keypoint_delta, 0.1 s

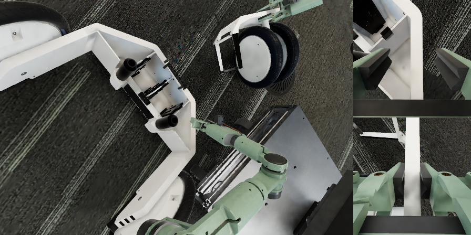R 585 609 400, -52 84 -14, -32 -4 95, 16. L 326 656 -42, -15 95 26, 97 19 -15, 61. Camera 873, 33 94 -4, 95 -33 0

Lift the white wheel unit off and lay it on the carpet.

R485502496493498514504500484 L500493500504501500495499500
